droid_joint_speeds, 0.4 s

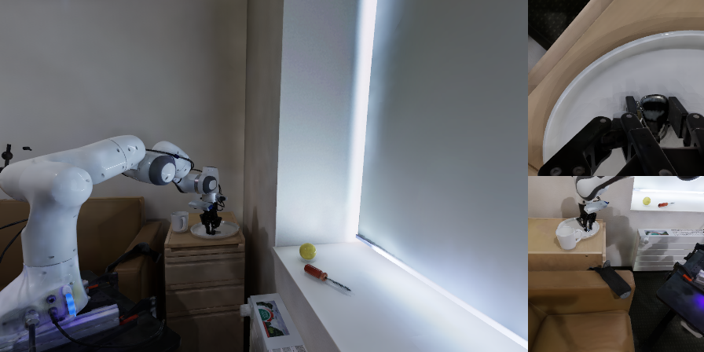R joints 13 74 9 -47 -10 120 15, 750 238 59, 0 0 -100, -8 100 0, 36. Camera -214 -837 553, 79 60 -13, 61 -80 2

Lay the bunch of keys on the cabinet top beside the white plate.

[-0.01, -0.09, 0.00, -0.09, -0.01, 0.01, 0.01, 1.00]
